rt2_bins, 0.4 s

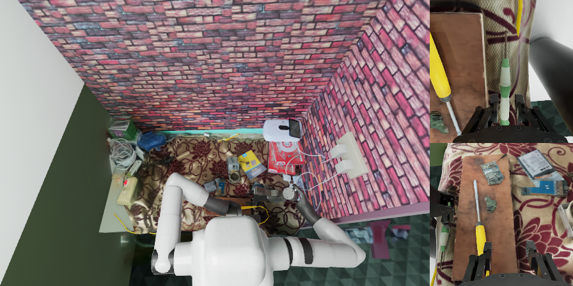R 263 -152 97, 10 77 -63, 99 -13 0, 43. L 149 -69 28, -1 -9 -100, -99 11 0, 21. Camera 46 36 1285, 45 -1 -89, -6 -100 -2

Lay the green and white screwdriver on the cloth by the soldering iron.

0 128 128 128 128 128 128 101 144 157 182 127 130 128 115
